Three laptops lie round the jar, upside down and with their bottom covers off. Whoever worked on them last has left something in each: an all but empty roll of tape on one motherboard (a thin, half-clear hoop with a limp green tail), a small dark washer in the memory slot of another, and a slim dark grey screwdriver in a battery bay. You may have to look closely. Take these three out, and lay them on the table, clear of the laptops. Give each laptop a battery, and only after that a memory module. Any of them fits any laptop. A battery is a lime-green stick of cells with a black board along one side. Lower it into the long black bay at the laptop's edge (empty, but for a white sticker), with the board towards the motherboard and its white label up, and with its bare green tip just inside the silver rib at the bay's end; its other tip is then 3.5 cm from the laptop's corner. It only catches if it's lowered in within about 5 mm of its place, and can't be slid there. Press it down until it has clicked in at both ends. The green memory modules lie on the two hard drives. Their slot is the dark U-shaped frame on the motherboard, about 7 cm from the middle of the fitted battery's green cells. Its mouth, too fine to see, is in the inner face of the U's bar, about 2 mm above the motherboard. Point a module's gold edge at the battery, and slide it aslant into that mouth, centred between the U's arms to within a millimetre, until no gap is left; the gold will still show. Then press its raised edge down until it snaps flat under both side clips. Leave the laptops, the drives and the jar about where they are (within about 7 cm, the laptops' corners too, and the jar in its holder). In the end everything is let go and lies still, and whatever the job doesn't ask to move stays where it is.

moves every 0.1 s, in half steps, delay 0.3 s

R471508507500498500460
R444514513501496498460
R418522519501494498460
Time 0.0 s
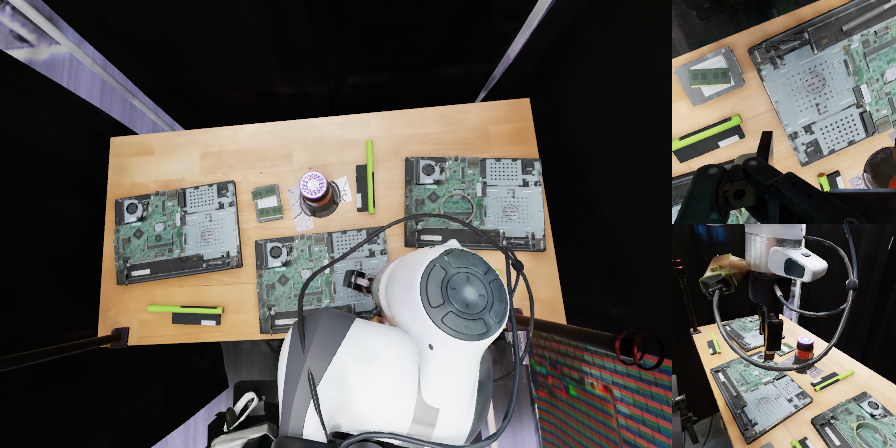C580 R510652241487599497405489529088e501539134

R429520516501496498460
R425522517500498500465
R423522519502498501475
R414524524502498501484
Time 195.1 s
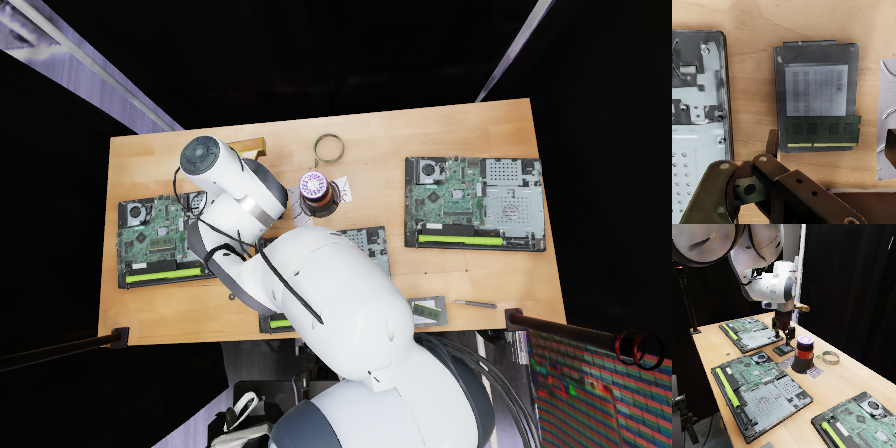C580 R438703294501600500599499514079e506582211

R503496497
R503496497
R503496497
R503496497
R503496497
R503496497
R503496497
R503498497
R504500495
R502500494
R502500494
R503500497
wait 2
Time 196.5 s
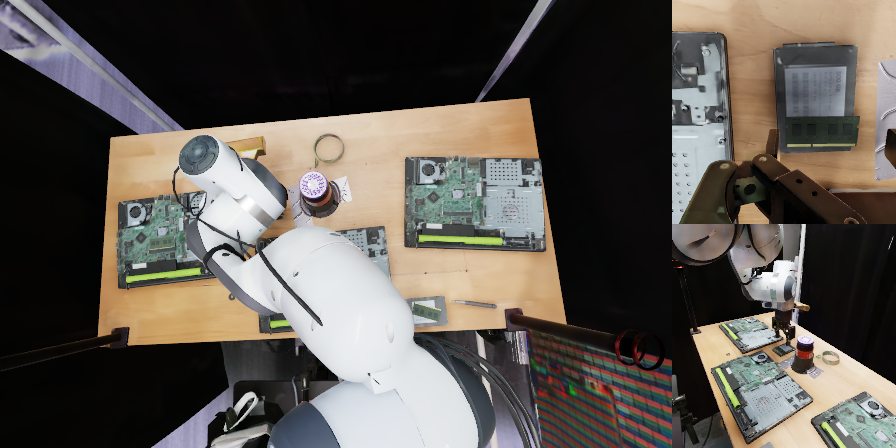C580 R438702294501600501599499514079e506582211

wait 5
R498514499499500502500
R498528499
R498538499
R494546500
R489540504
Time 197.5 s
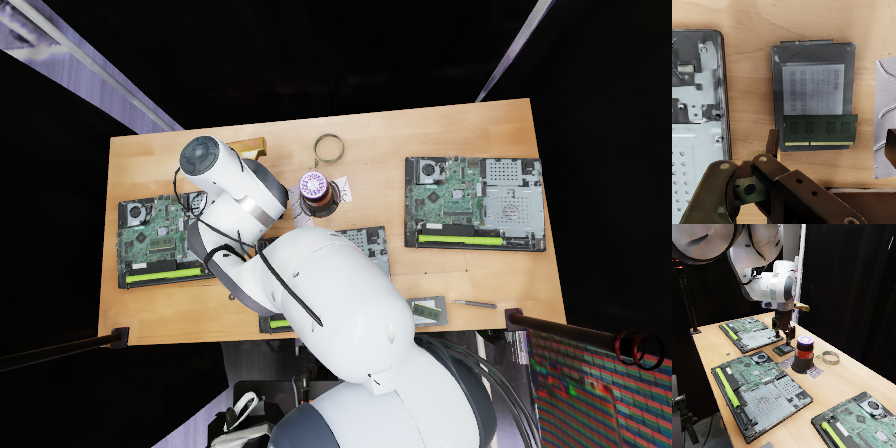C580 R439702294501600500599499514079e506582211

R486540507500498503500
R484536510
R485532511
R484532513
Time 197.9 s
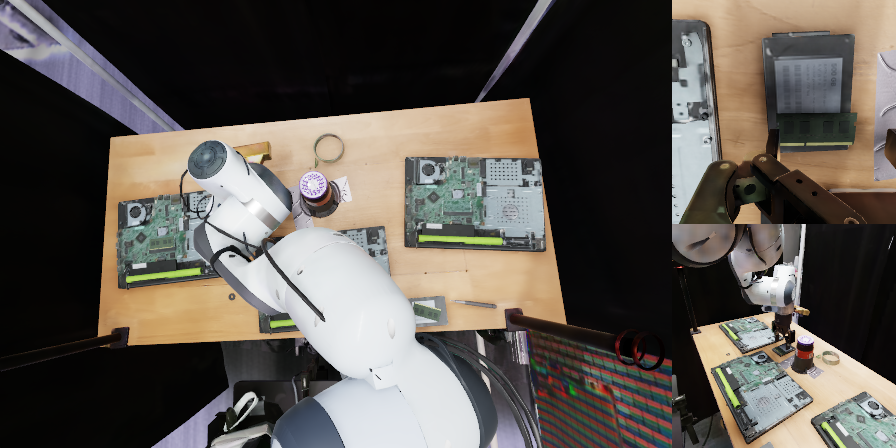C580 R440706293501600499599499514079e506583212

R486534514
R484530515
R484530515
R483528517
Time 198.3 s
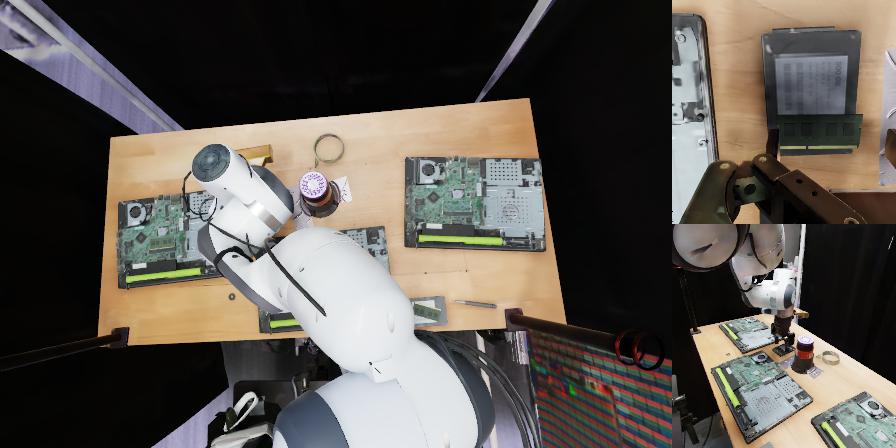C580 R440709292501600499599499514079e506584212

R484526518
R484524518
R484520518
R484518518
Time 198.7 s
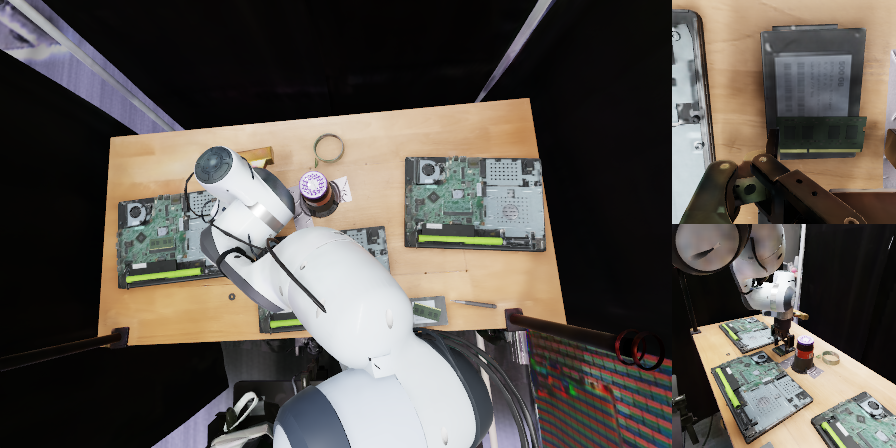C580 R440711292501600499599499514079e506585213

R484518518
R483516520
R484516515
R488512511
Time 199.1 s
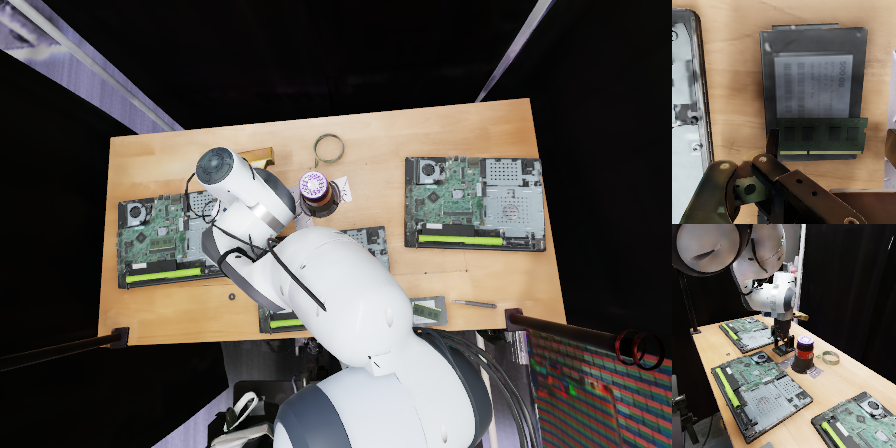C580 R440711292501600499599499515079e506586213

R494508508
R499502504
hold
R504496498
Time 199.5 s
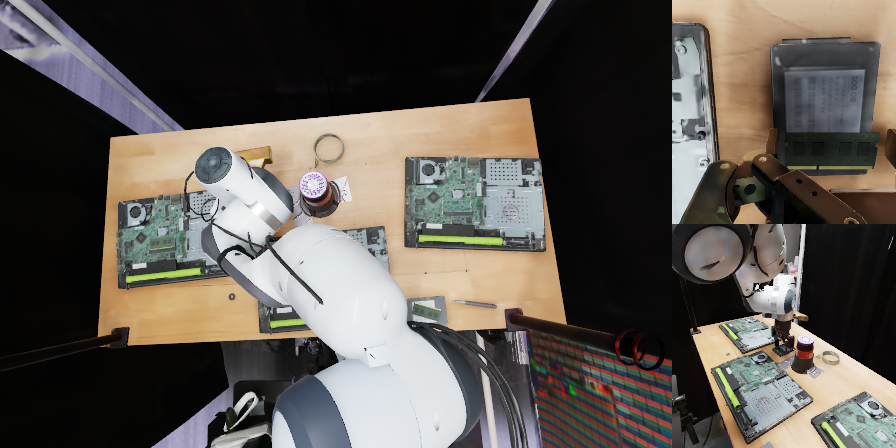C580 R438714294500600500599500515079e505588214

R503496497
R504496495
R504496495
R504496495
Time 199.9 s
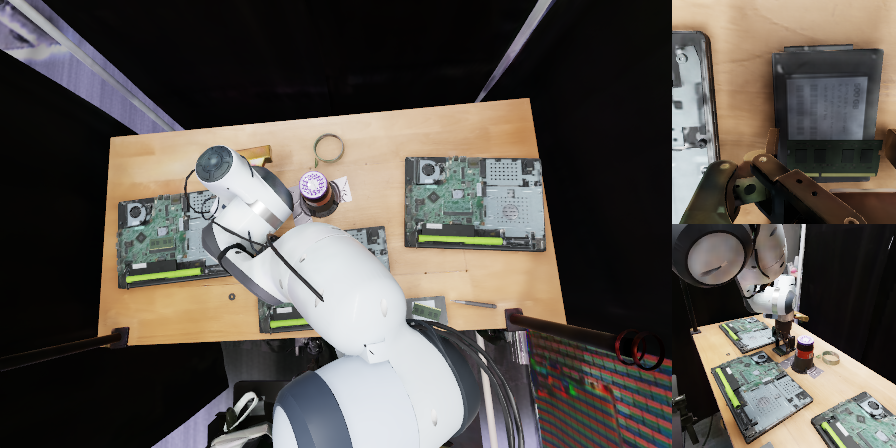C580 R438714294500600500599500514079e505589215

R504496495
R504496495
R504496495
R504496495
R504496495
R504496495
R504496495
R503498497
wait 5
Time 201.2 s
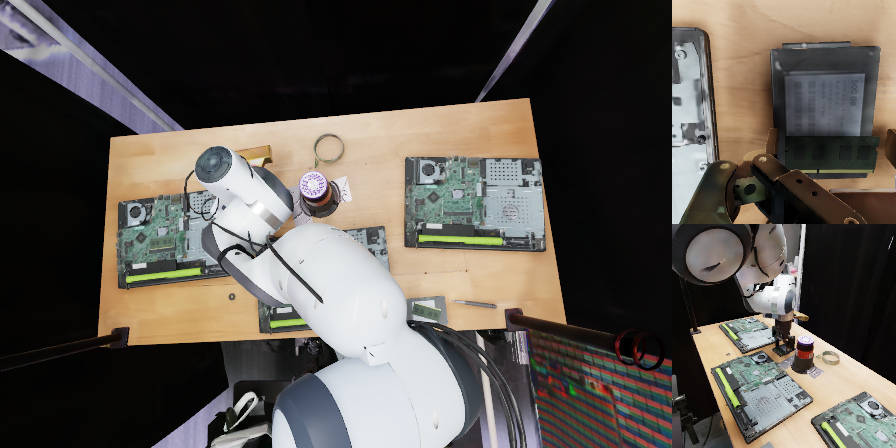C580 R438714294500600500599500515079e505589214

R498500499500500500494
R498500499500500500494
R498500499500500500491
hold
R500498500500500500478
R498502499500500500482
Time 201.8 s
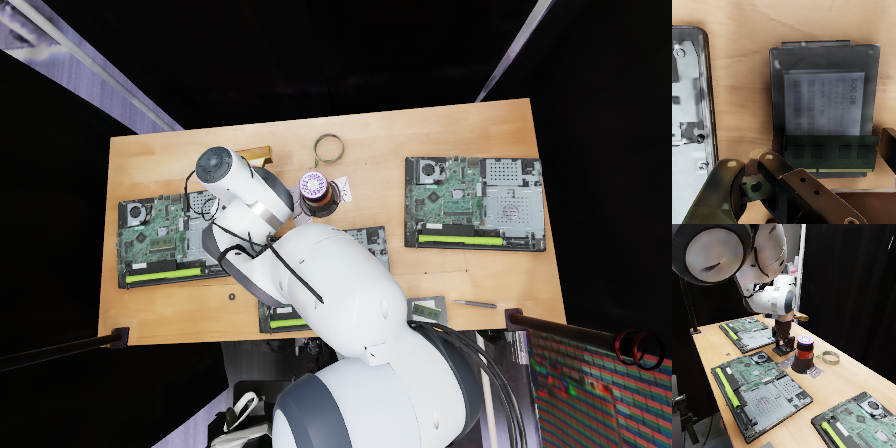C580 R438714294501600500599500515072e505588214

R498502499500500500483
R500502500500500500484
R500502500500500500484
hold
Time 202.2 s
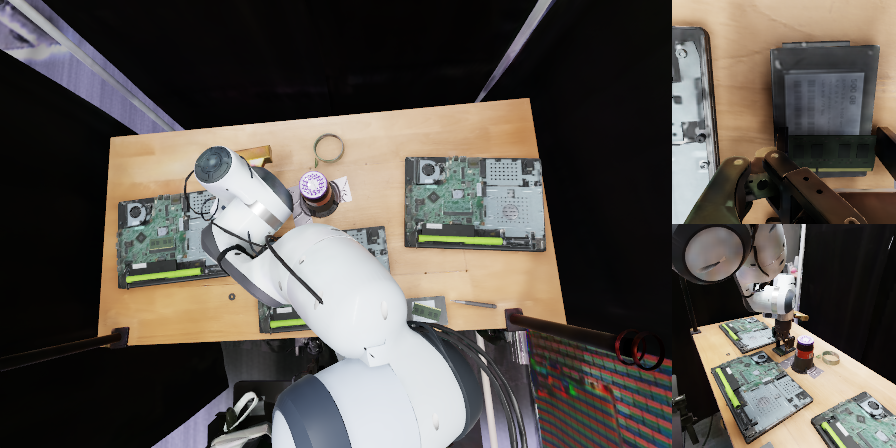C580 R438713294501600500599499515067e505587214

R500458500
R500412500
R507384485503500500490
R519370469503500500490
R536396442508502499490
R550428419513502500490
R547458420513504500490
R551478412514504502490
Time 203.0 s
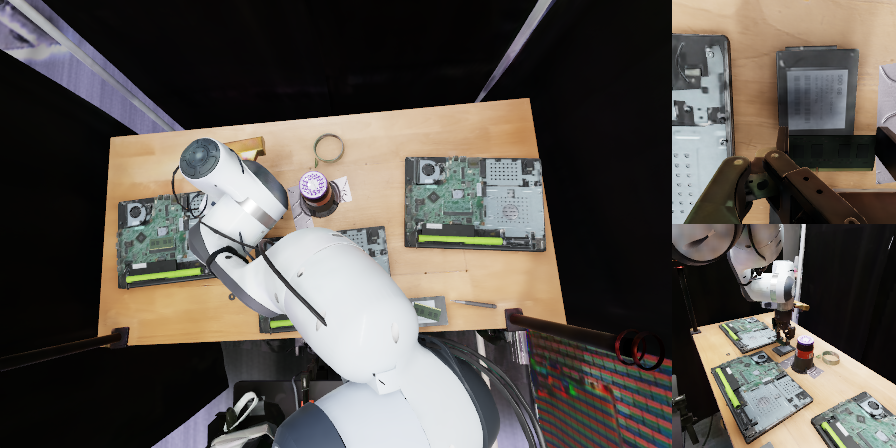C580 R438700294500600504599500515067e507580210

R553484413519504503490
R554486412523502501490
R543484434518502500490
R544482435520502498490
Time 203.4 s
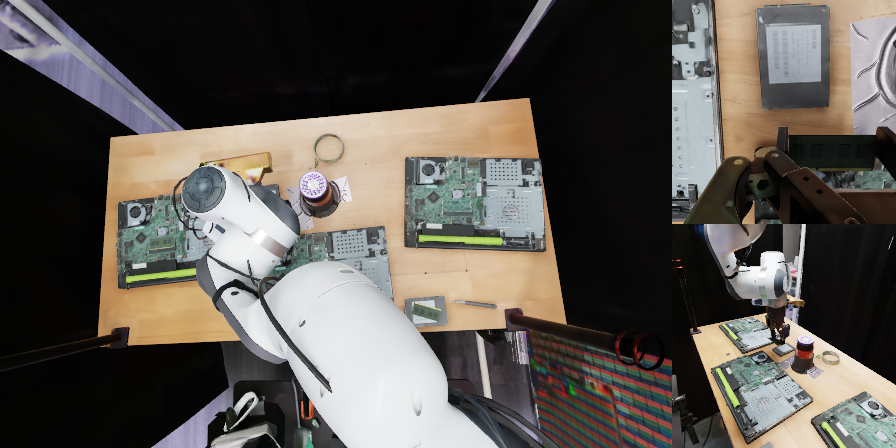C580 R444694284499600509599500513067e511568201

R546478437523502501490
R551480431526502501490
R541480448521502500490
R544480445521502500490
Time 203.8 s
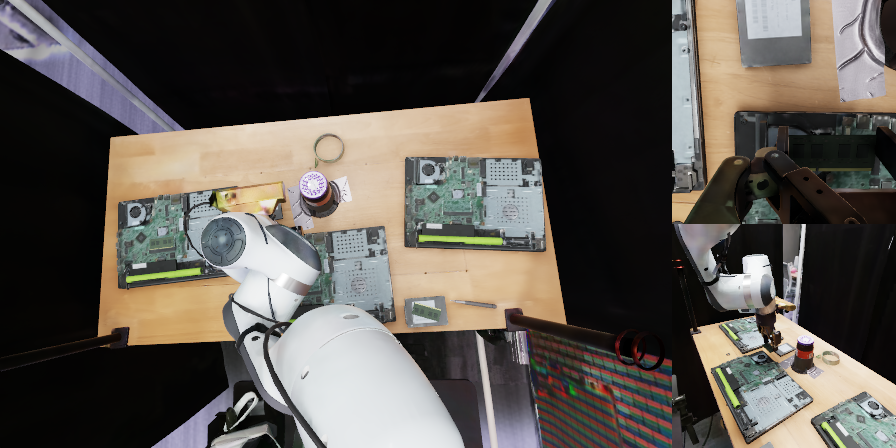C580 R450695273498599517599500512067e512559192

R541476446524502499490
R545478438526502501490
R535498446523502501490
R521512463517502501490
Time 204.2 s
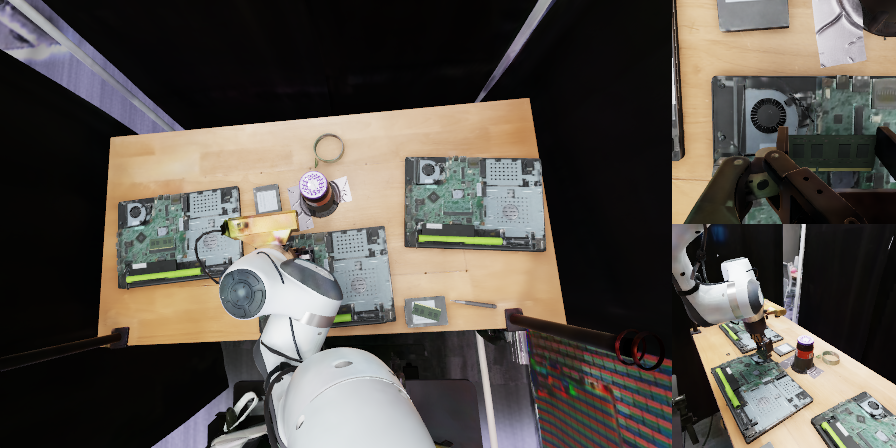C580 R457696263497597526599500511067e509553184

R507520482513502503490
R493522496509500502490
R486522504505498504490
R484524507
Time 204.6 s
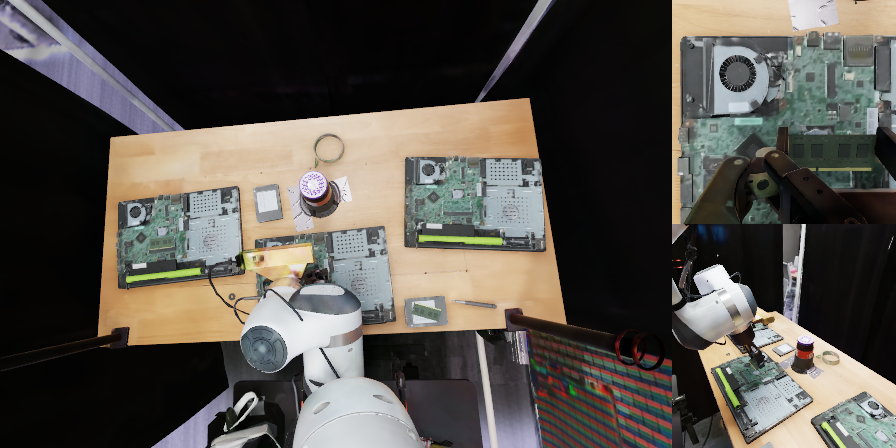C580 R465698252499594534600498509067e507550179

R485522511
R486518517
R484514518
R484512518
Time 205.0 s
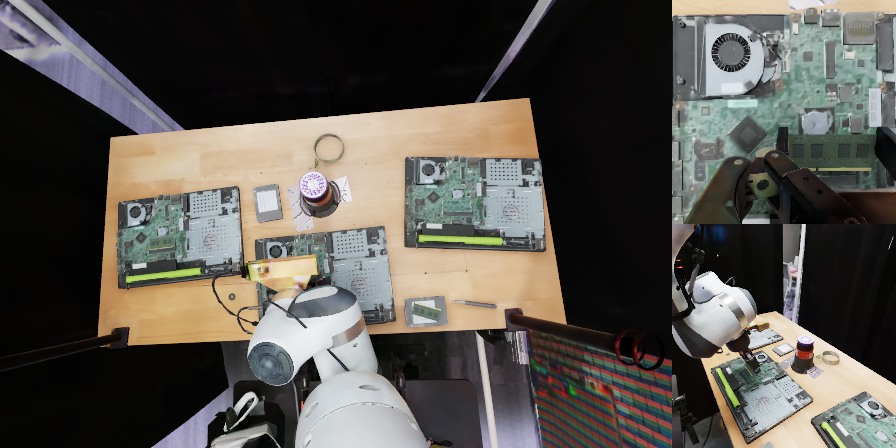C580 R465701248498594535600499509067e507550181

R483510520506498502490
R483508520506498502490
R482506521506498502490
R482502524
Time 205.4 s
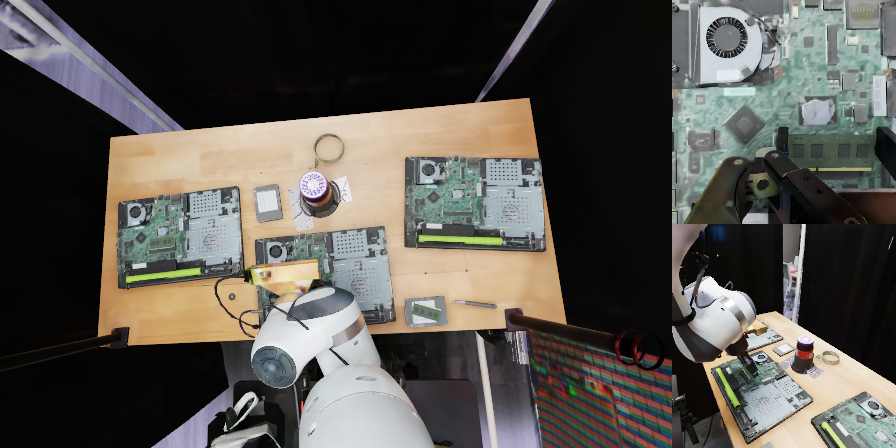C580 R466704246498594535600499509067e508551182

R481500526
R481498528e494508513
R481496528e492508512
R480496530
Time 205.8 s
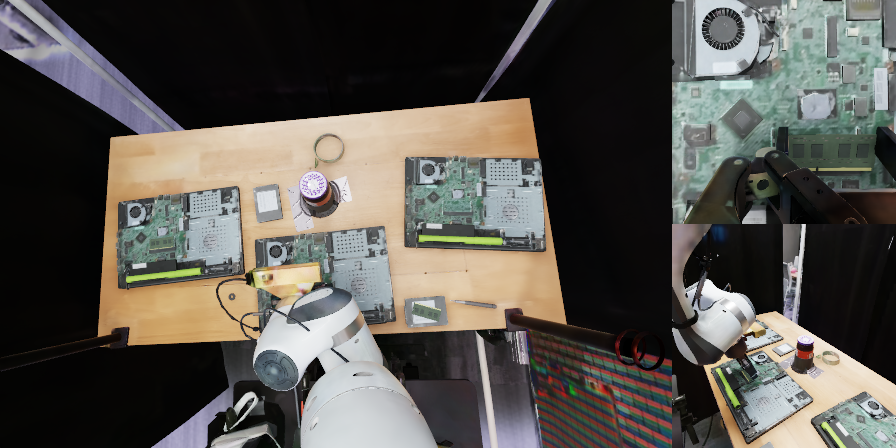C580 R466705245498594535600499509067e508552183

R480494530
R484496525
R491500516
R496504507
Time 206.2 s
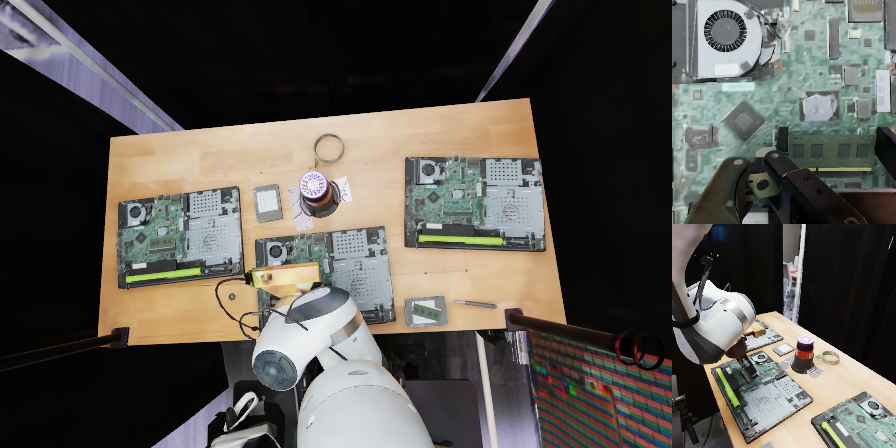C580 R465705246498593536600499509067e508552183

R499504502
hold
hold
hold
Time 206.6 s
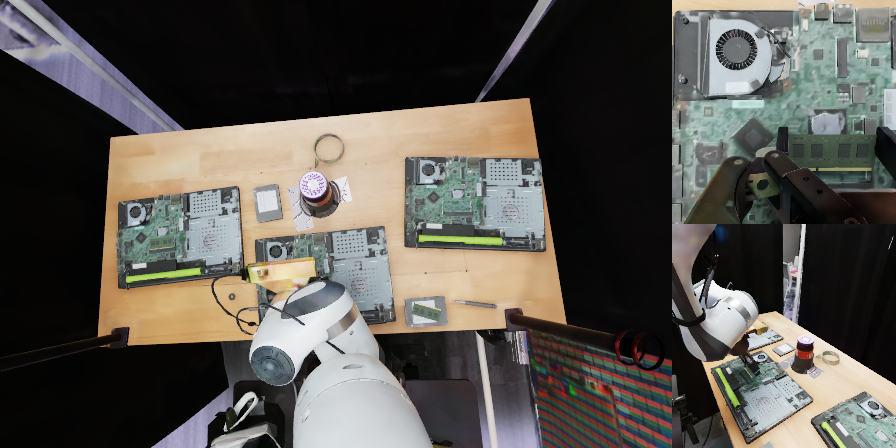C580 R464705249497593537600499510067e507553184

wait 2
R503500497
R502504494
R504506493
R503508490
R503510490
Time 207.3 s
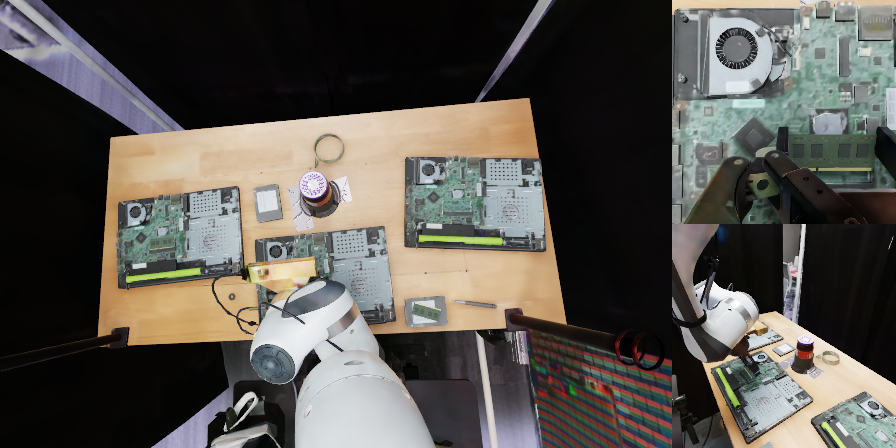C580 R464705249497593537600500510067e508553185

R503510490
R503510490
R502508491
R504506493
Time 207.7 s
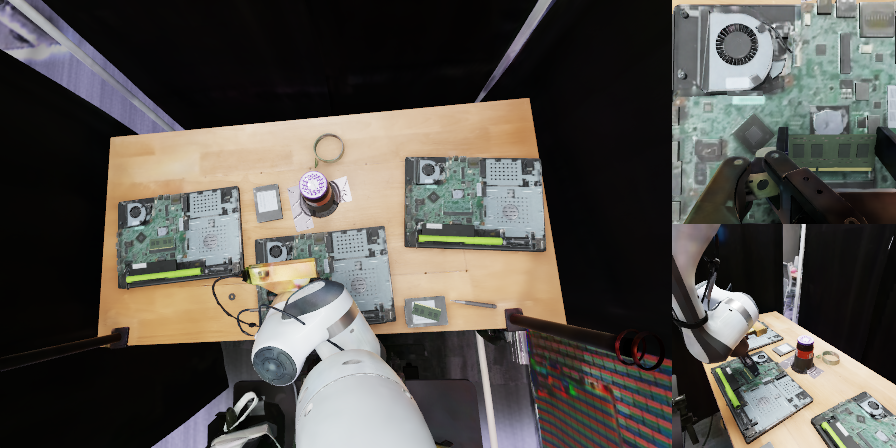C580 R464706248496593537599500510067e508553185

R502506494
R502504494
R502504494
R502502494
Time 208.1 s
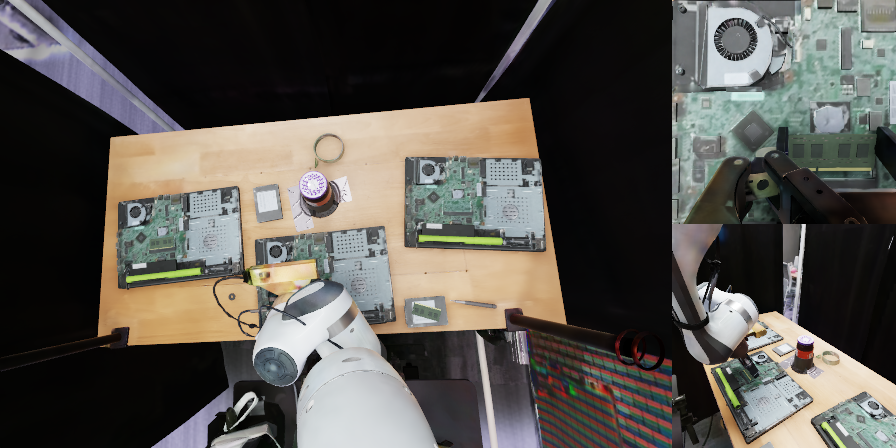C580 R464707248496593537599500510067e508554186

R501502496
R501500496
R501500496
hold
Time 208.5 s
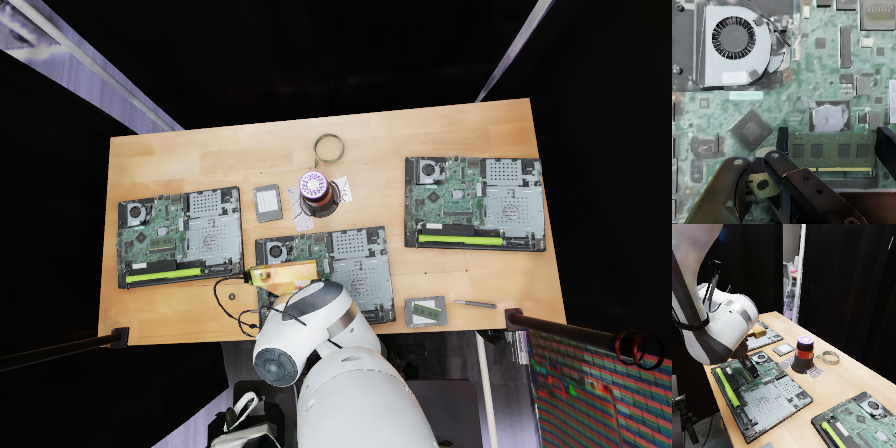C580 R464707248497593537600500510067e508554186

hold
hold
hold
hold
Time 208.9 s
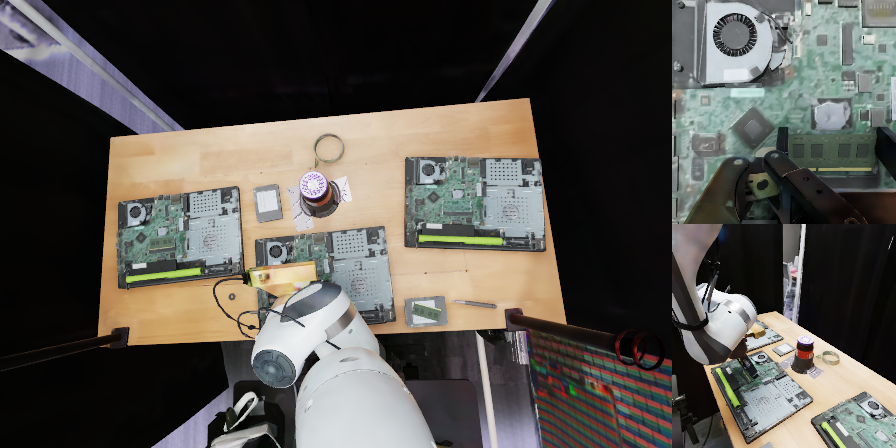C580 R464707247497593537600499510067e508554186

hold
hold
hold
hold
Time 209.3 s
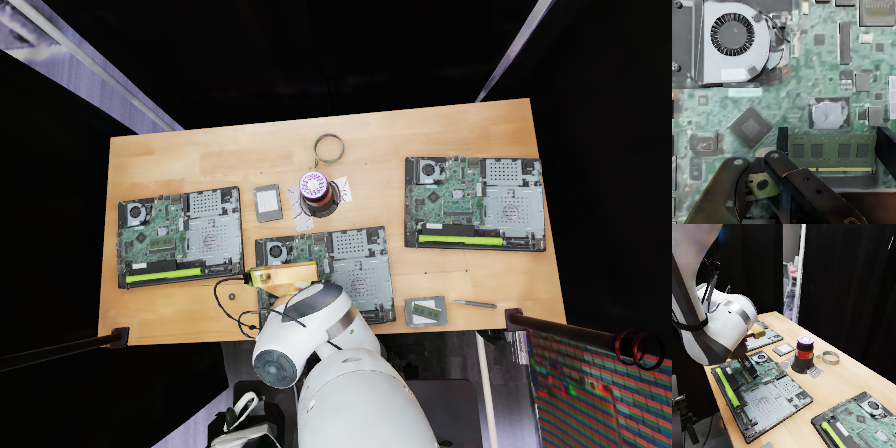C580 R464707247497593537600500509067e508554186

R501500498
R500500497
R501500496
R501500496
R501500496
R501500496
hold
R500500497
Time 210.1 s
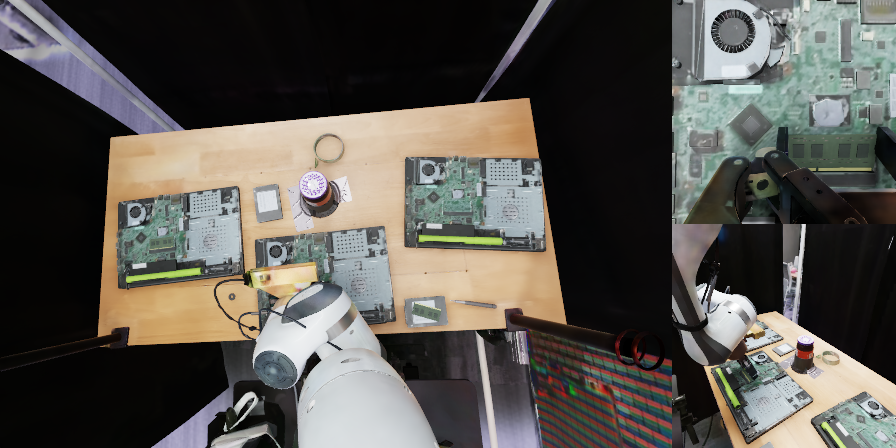C580 R464707246497593537599499510067e508554186

R500500497
R501500496
R501500496
hold
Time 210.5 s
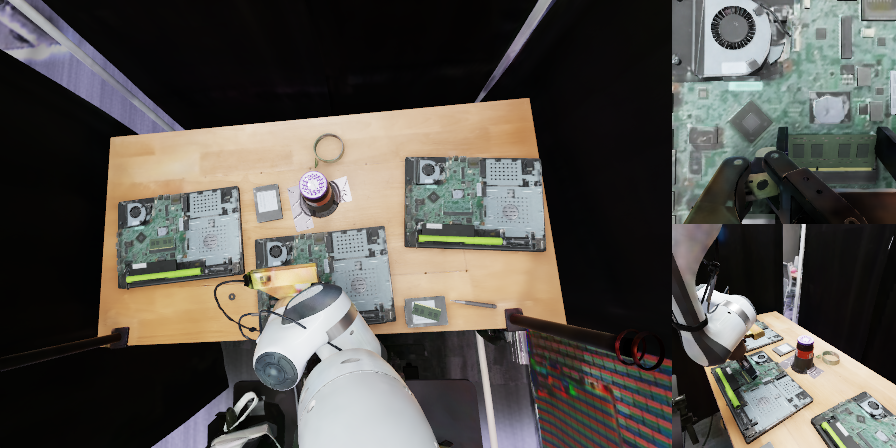C580 R464708246497593537599500510067e508554186

hold
hold
hold
hold
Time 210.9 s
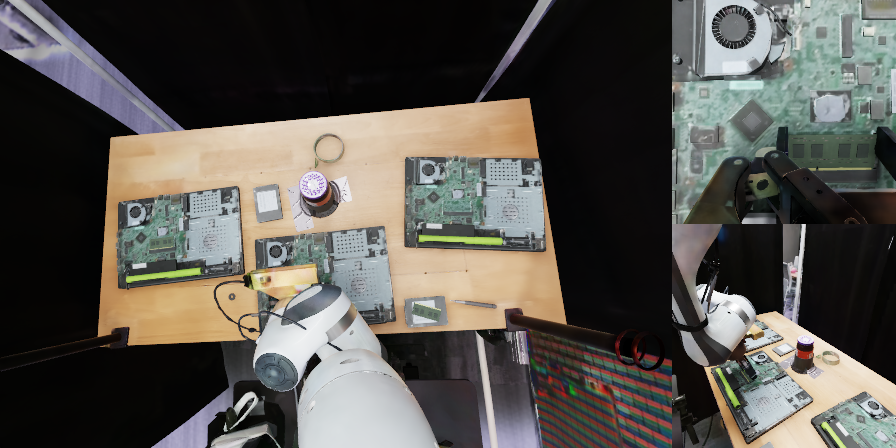C580 R464708246497593537600500510067e508554186

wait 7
R503500497498500499514
R503500497498500499510
R501500498498500499510
R502498504
R501494511
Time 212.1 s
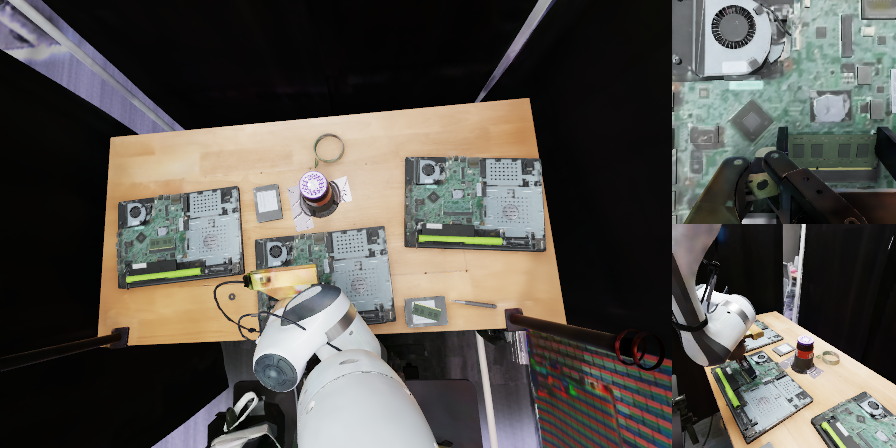C580 R464708246497593537600500510067e508554186

R500494513
R499496510
R498498509
R498500506
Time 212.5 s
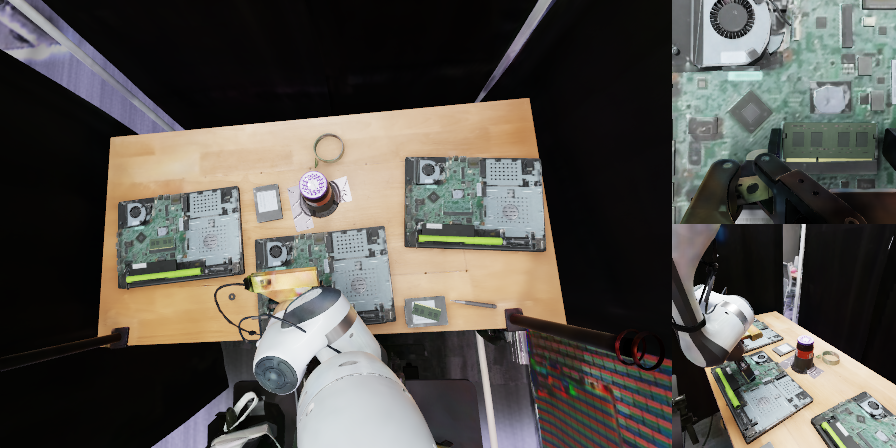C580 R464708244497593537600499510076e508554186

R496502505
R495502503
R494502500
R494502500
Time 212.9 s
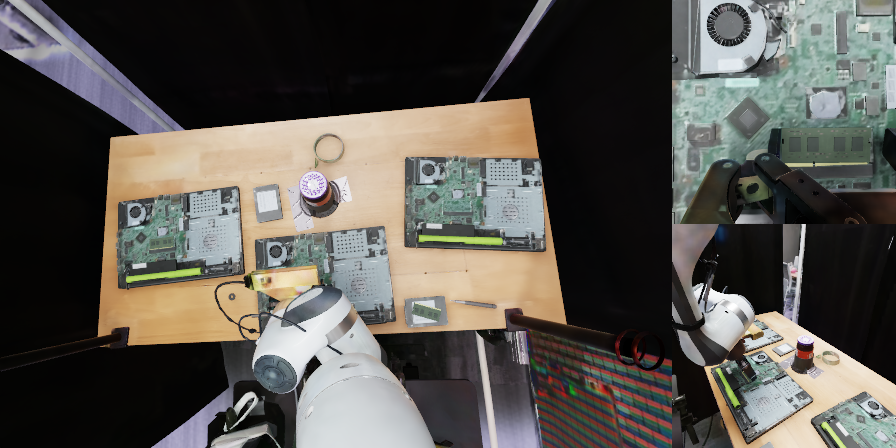C580 R465707245498593537600499509076e508553185

R496496502
R497488503
R498482506500498503500
R498476506
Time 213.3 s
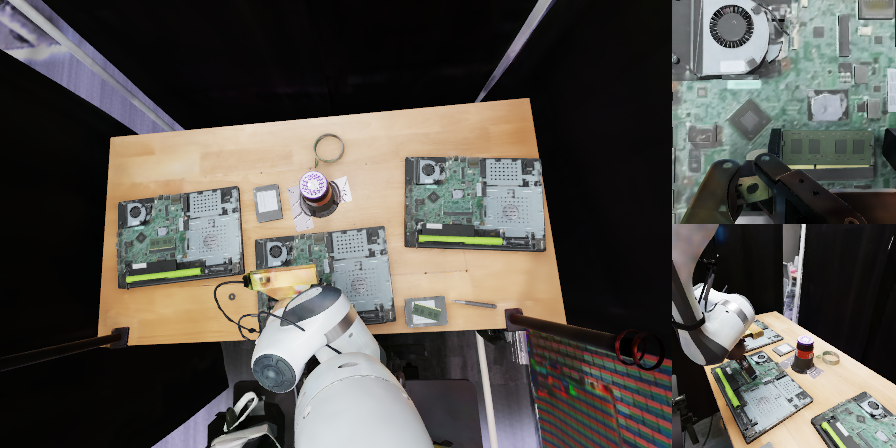C580 R464707245498593537600499510076e508553185

R500478503500498503468
R500484500502498501468
R501496498500500500471
R501506496500500500481
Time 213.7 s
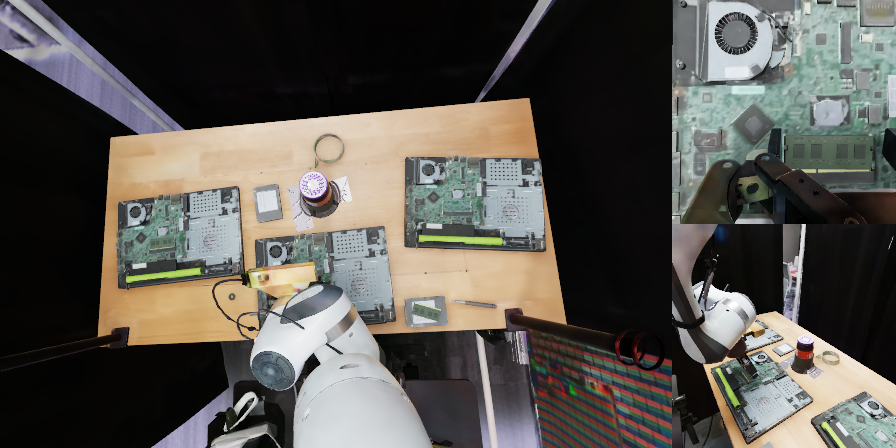C580 R464706247497593537599499510075e507553185

R501508493500500500490
R502506494
R502506494
R502506494
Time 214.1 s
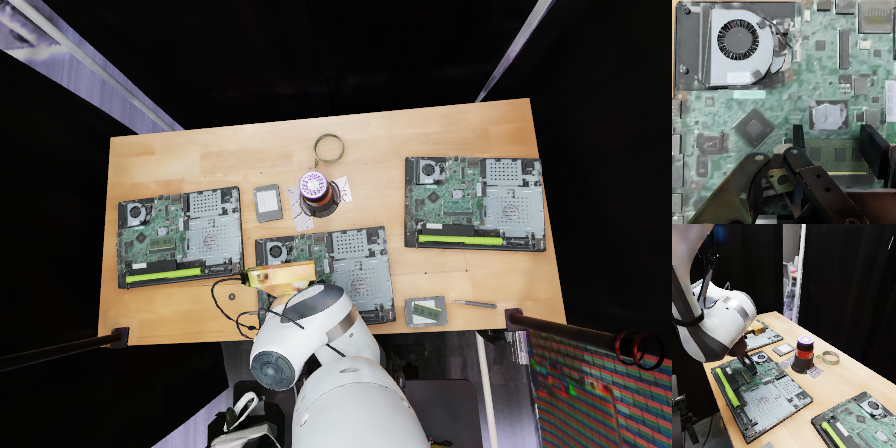C580 R464705247497593537599499511045e507552184

R502506494
R502506494
R502506494
R502506494
R501506496
R501504498
hold
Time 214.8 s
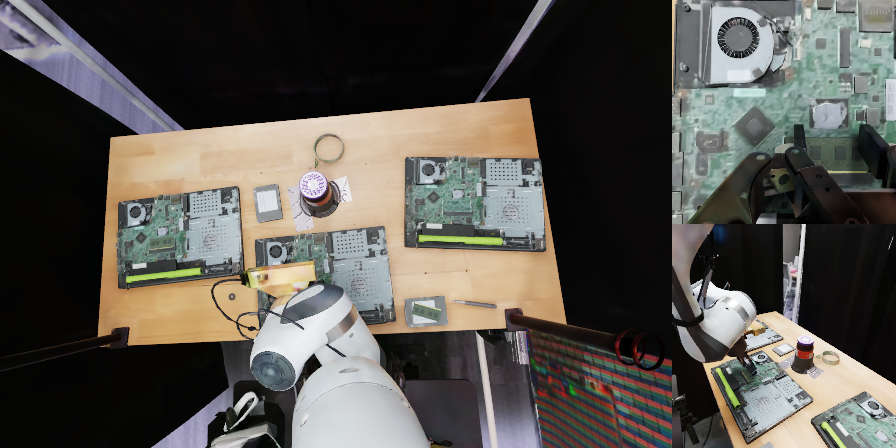C580 R464705247497593537599499511045e507552184

hold
hold
hold
R498502499
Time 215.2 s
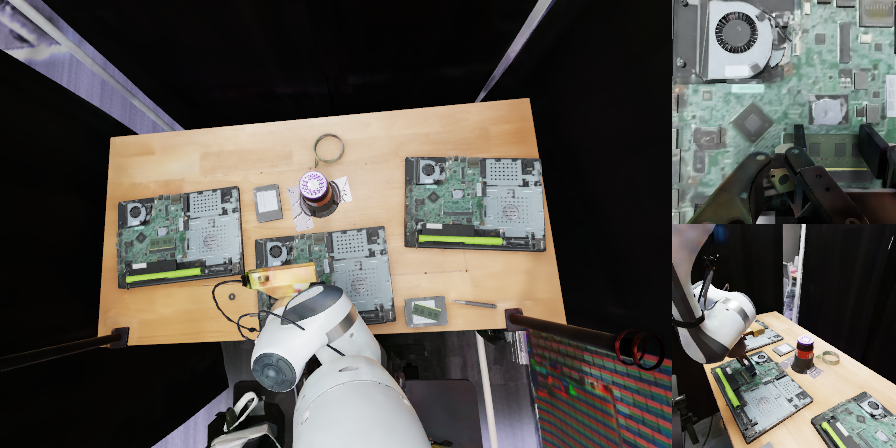C580 R464706246497593537599499511045e507553184

R498506496
R498512493
R498514490
R499520486
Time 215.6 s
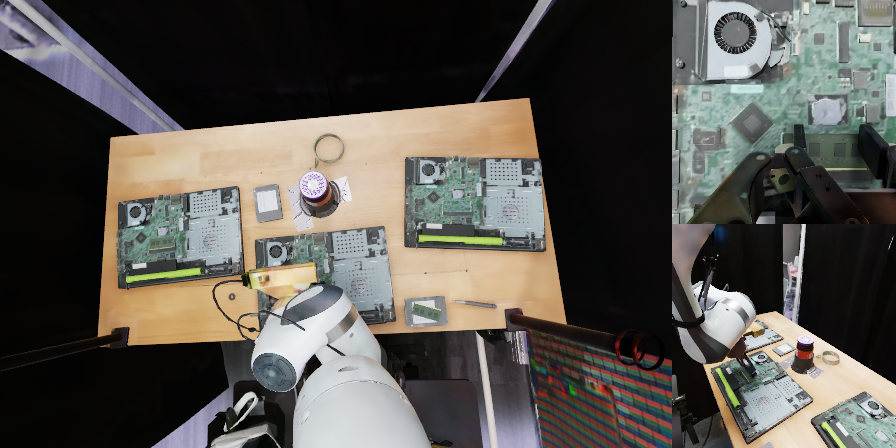C580 R464706246497593537599499510045e507553184

R501524483
R501526480
R502530476
R504536474
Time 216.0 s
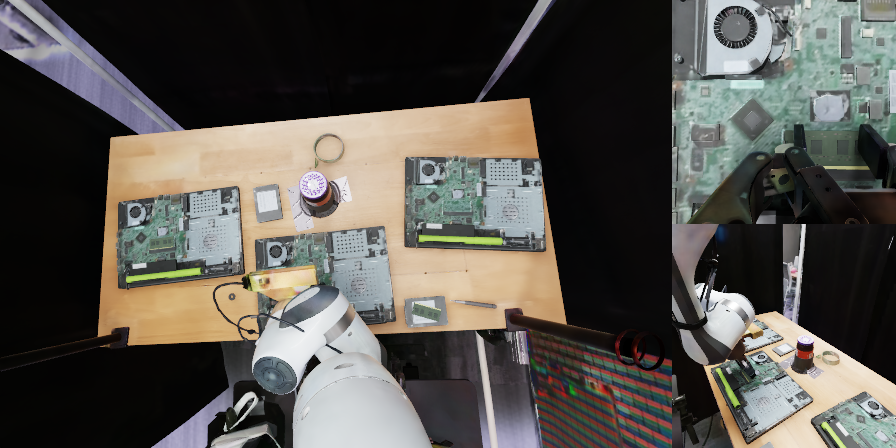C580 R464707245497592538599499511045e508553185

R505540470493500502500
R504544467492500501500
R503544466492500501500
R503544466492500501500
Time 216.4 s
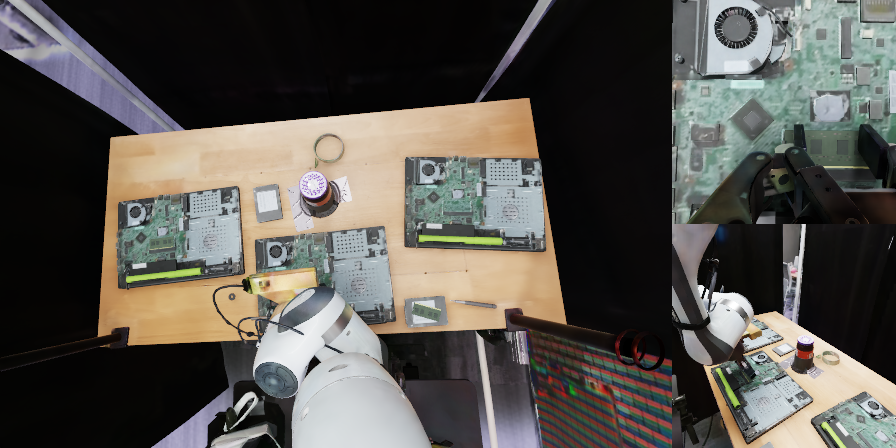C580 R464707245497592540599499511045e508553185

R503544466492500501500
R503544466490500499500
R503544466490500499500
R503544466490500499500
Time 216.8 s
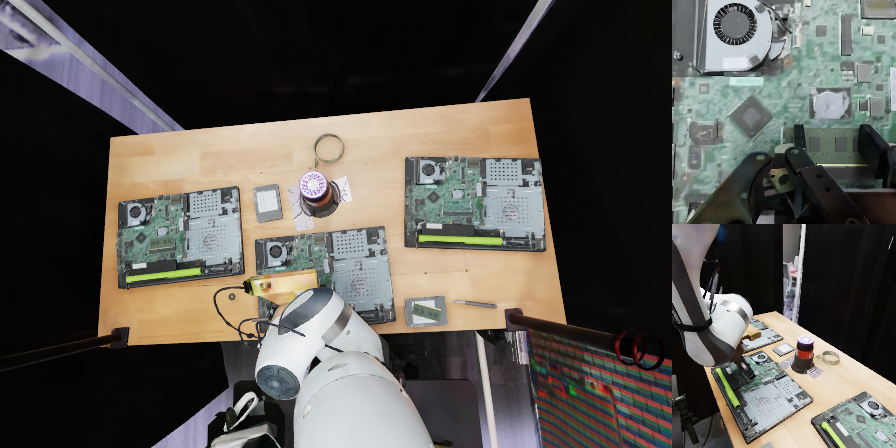C580 R464708245496591541599499511045e508554186

R503544466490500499500
R503544466490502499500
R503542466490502499500
R503542466489502501500
R501524483489500501500
R500504497489500501500
R499486504489500501500
R498468512490500499500
R497468510493498499500
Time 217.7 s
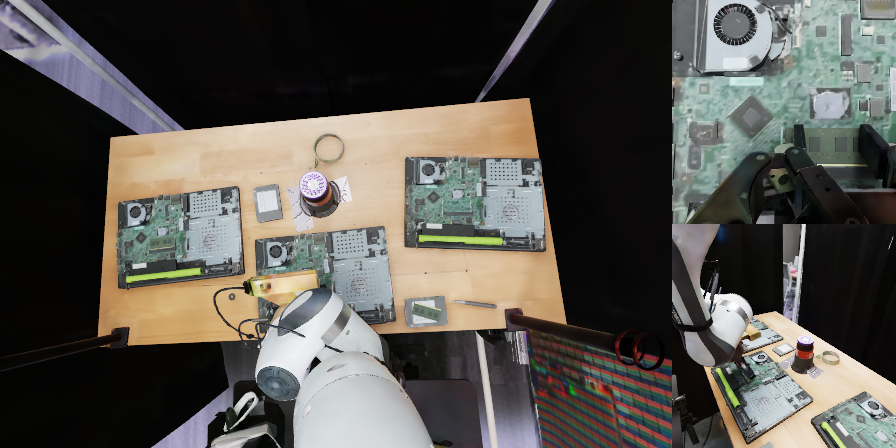C580 R464708245496591541599499511045e508554186

R495470509
R496474505
R497480503
R500484500
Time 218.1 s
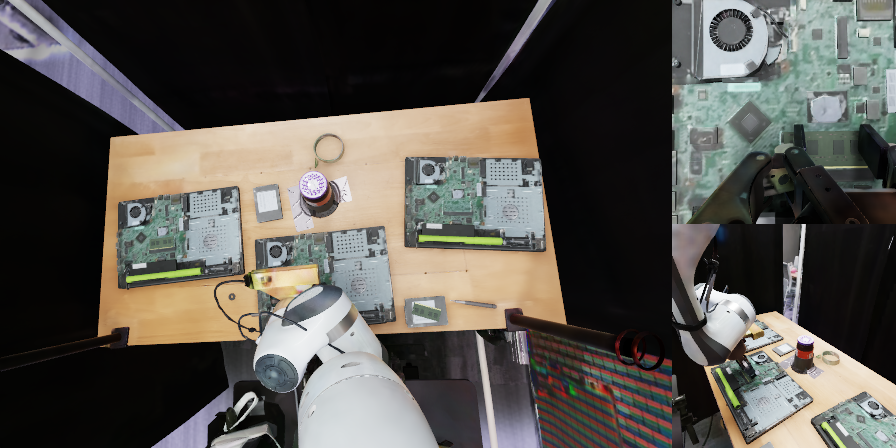C580 R464707246497593537600500509045e508553185

R500486500
R501490498
R501496496
R502500494
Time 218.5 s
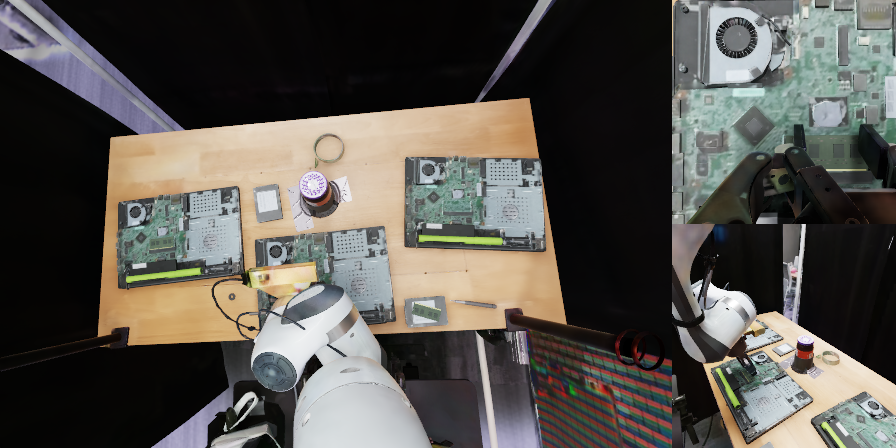C580 R464705247496593537600500510045e507552184

R502502494
R501504496
hold
hold
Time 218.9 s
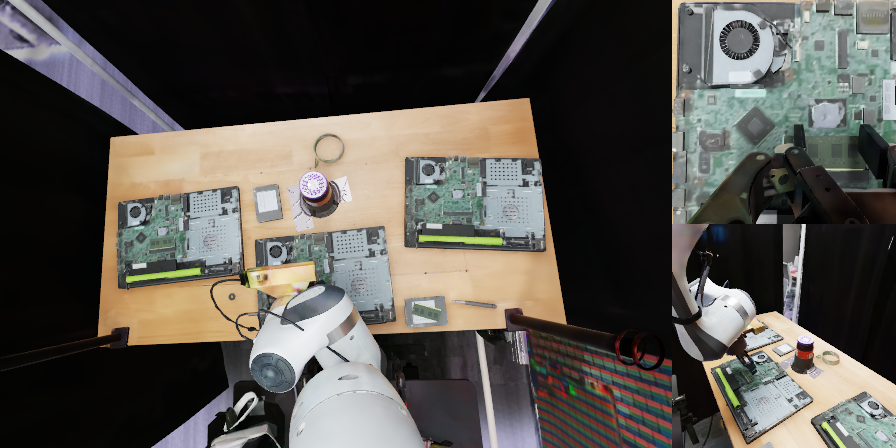C580 R464703247496593537599500511045e506551182

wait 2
R502462501500504503500
R504424501500506503500
R518420497499518507534
R533430492499530507534
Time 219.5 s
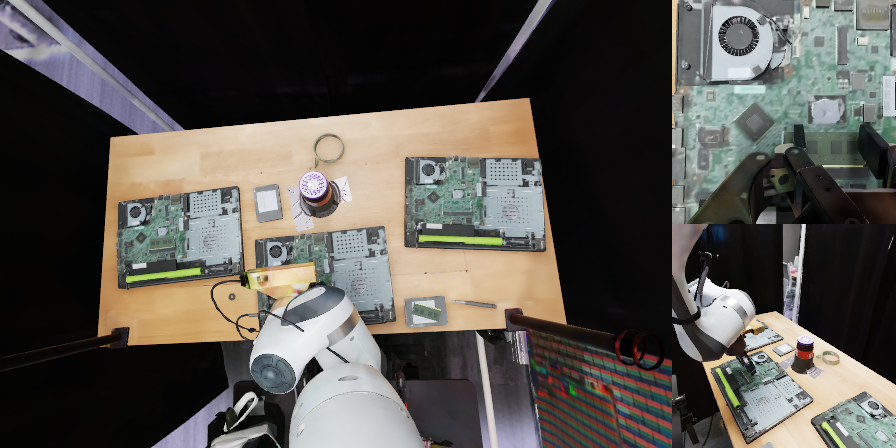C580 R464703246496593537599500510045e506551181

R545456484497540510532
R548478478494546513523
R551494477493548515514
R551500477491552516505
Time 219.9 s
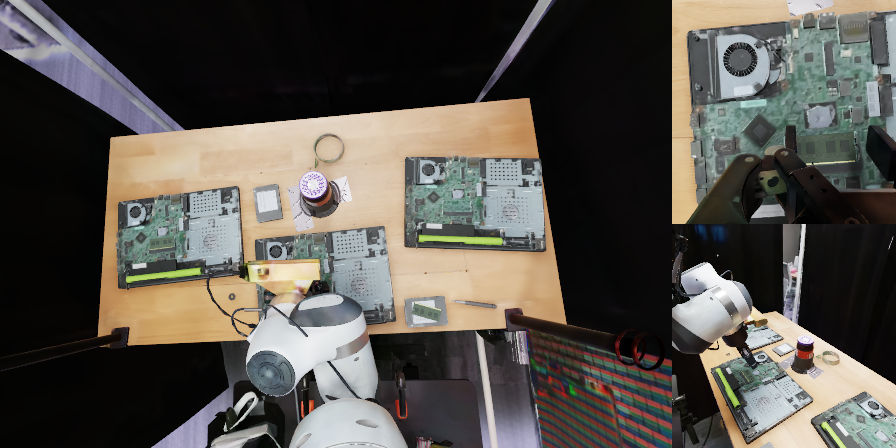C580 R464695247495593535600504502056e504547174

R548502481492556519500
R545502481492558519500
R544500479492558519500
R544500479493558518500
